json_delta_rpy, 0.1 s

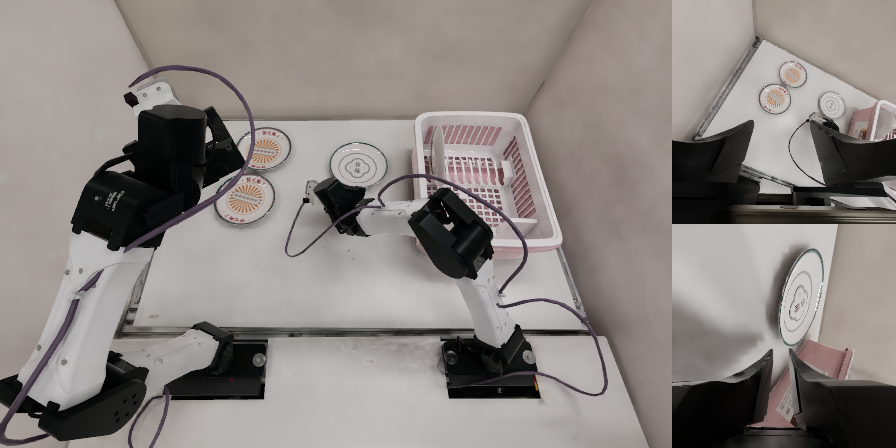R 441 -19 44, 82 -5 -58, 56 -15 81, 23. L 278 268 384, 85 24 -47, 37 -91 20, 91. Camera -104 39 843, 48 0 -88, -1 -100 -1

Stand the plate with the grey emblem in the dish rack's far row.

{"right": {"position": {"x": 0.3, "y": -0.1, "z": -4.0}, "rotation": {"roll": -0.4, "pitch": -0.1, "yaw": 0.2}, "grip": 0.26}}
